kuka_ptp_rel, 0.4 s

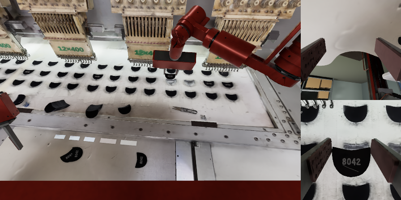R joints -4 102 16 -37 51 79 55, 662 -99 68, 49 -5 -87, -11 -99 0, 52. L joints -44 24 48 -112 -130 93 -62, 271 461 80, -46 -22 -86, 44 -90 0, 67. Torso joints 590. Base. Head 0 52. Camera 113 1 534, 62 0 -78, 0 -100 0

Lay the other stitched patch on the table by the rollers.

R: PTP_REL {A1 2.97, A2 -1.90, A3 -6.23, A4 -13.38, A5 7.04, A6 -7.08, A7 -7.61}
R: GRIP(48.0)
L: GRIP(66.9)
